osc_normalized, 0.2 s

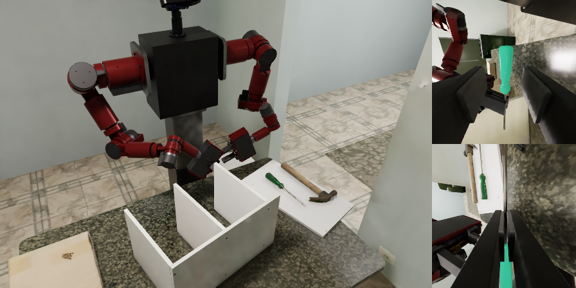R 305 44 135, 11 70 -71, 7 -72 -69, 3. L 232 92 146, -9 -93 -37, 1 37 -93, 39. Camera 1285 -494 1039, -73 38 -56, 46 89 0

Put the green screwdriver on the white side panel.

[0.000, 0.000, 0.000, 0.000, 0.000, 0.000, 1.00, -0.011, -0.064, -0.034, 0.006, 0.002, 0.000, 0.12]
